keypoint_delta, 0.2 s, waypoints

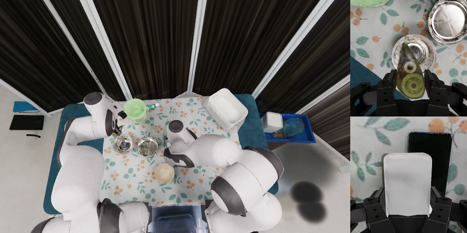R 9 1119 309, 1 100 0, 18 0 -98, 56. L -318 949 343, -1 100 -4, 70 -2 -71, 37. Camera 1187, 0 91 41, 100 0 0

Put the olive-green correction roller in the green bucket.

R509498480506500459490499537 L514502562470501529521498476
